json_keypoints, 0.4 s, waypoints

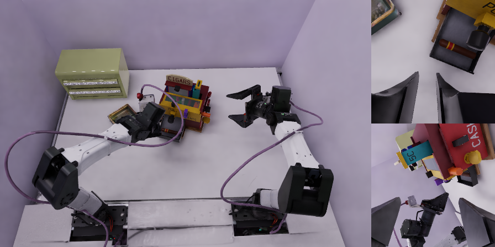R 353 -212 224, 66 58 -48, -48 -17 -86, 87. L 311 103 127, 65 -2 -76, 7 -99 9, 26. Camera -156 -6 958, 51 -3 -86, -4 -100 1
{"right": {"points": [274.3, -281.4, 281.5, 378.9, -203.0, 269.5, 327.8, -221.4, 177.6]}, "left": {"points": [232.6, 105.4, 218.1, 312.4, 80.0, 129.2, 309.1, 125.9, 125.1]}}

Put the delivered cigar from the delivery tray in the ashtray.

{"right": {"points": [274.1, -281.4, 281.4, 378.7, -202.9, 269.5, 327.7, -221.4, 177.6]}, "left": {"points": [265.4, 112.1, 228.0, 328.6, 89.9, 125.8, 310.7, 131.0, 116.1]}}
